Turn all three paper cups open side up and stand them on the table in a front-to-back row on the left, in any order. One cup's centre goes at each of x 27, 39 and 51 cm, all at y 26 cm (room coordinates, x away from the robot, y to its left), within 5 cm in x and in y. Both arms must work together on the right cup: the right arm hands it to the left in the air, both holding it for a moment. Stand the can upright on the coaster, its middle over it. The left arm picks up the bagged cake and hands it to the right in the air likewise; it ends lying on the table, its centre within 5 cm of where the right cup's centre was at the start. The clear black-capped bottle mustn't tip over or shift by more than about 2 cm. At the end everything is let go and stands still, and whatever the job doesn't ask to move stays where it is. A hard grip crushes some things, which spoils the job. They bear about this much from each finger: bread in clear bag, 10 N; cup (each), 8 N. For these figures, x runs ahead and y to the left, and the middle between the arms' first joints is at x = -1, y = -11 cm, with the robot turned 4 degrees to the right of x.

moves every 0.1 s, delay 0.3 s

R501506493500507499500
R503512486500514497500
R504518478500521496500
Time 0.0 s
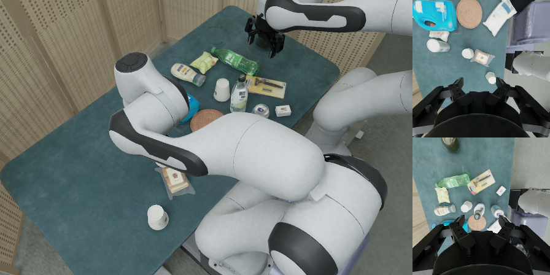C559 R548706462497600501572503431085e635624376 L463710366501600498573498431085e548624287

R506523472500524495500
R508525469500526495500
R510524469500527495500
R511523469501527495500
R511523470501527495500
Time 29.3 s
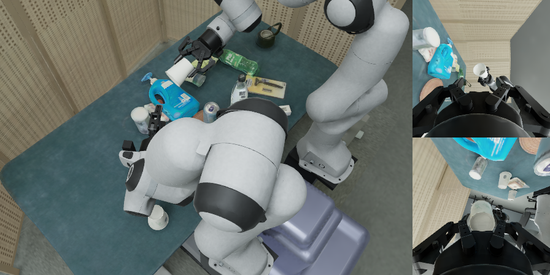C559 R477712442428527436570526433057e591619418 L465716401512500599500400500085e516616306

R488488468481513500500 L498469531
R494491474485510499500 L498470530
R498492478488507499500 L499476531500499497500
R500492483490506498500 L499483528500498496500
R501493485491505498500 L499488527500498496500
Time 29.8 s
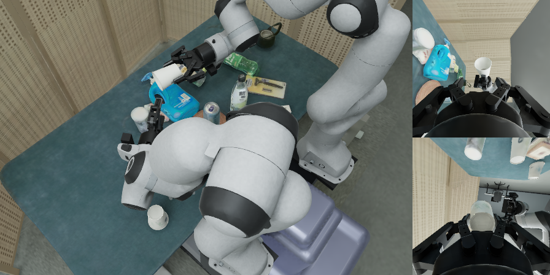C559 R468708432416507446554512417057e590619415 L465709406514501599503400500085e519616304

R501494486492504498500 L500492525500498496500
R503495487494503498500 L499494521500498496500
R505496489496501497500 L499496519500498495500
R507497491497500497500 L498497517500498495500
R508497492498500497500 L498498518500498495500
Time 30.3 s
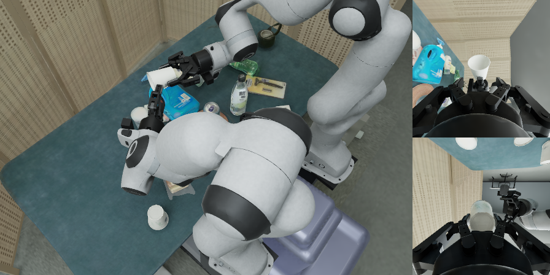C559 R465706429412500452548504412057e590618413 L465705413514501599503400500085e521616302

R508498492498500497500 L498499518500498496500
R508498492498500497500 L498500519500498496500
R508498493499499497500 L498501517500498496500
R506497495 L497502515500499496500
R504498498 L497504512500499496500
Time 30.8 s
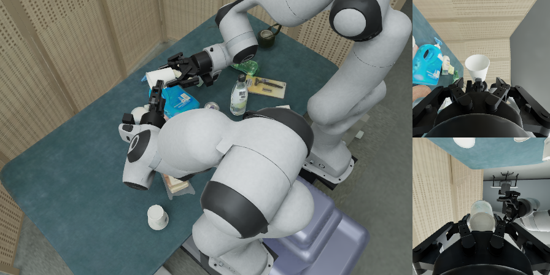C559 R465706428412500453547502412057e590618412 L466703416513500599503400500085e521616303

L496504511500498496500
R500502502 L496505511500498495500
R499503503 L496504511500498495500
R498503502 L498505510499499496500
R498503501 L498504508
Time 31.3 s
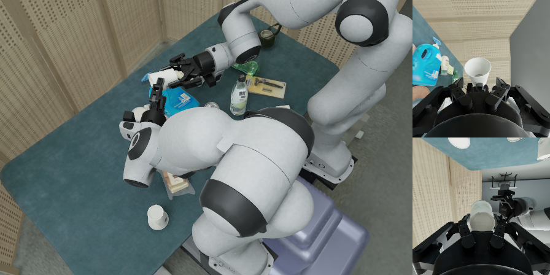C559 R467704426412501452548501412057e592617408 L466703418513500599503400500085e521616304

R498503500 L498502504
R498503500 L498500501
R498503500 L499498499
R498503500 L500497498
R498503500 L501498498
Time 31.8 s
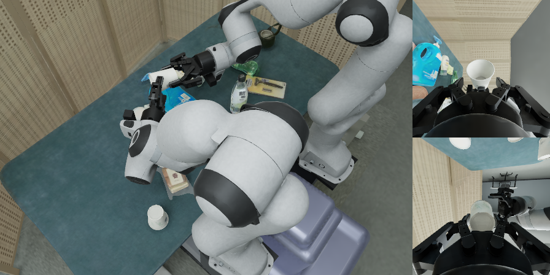C559 R467704426412501452548501412057e592617408 L465705421512501599499400501085e519616306

R498502501 L501498498
R498501501 L501498498
R498500501 L501498498
R498499501 L501497498
R498499501 L501497498
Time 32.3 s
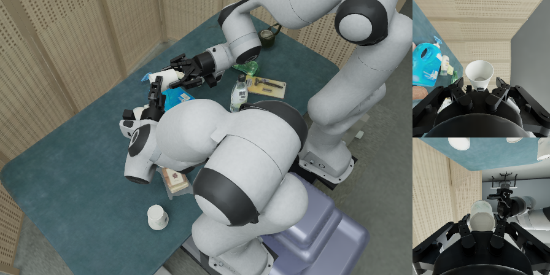C559 R467705426412501452548500412057e592617409 L465705421512501599499400501085e519616307

L501497498
L501498498
L501498498
L502500498
L502500498
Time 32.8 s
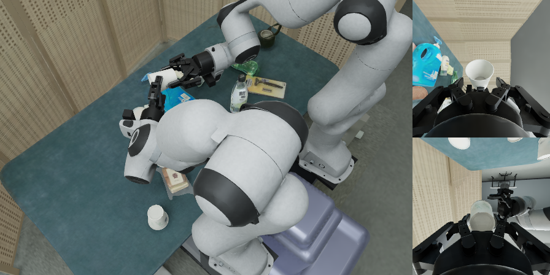C559 R466705426412501452548500412057e592618410 L465704421512501599499400501085e519616306

L502501498
hold
hold
hold
hold
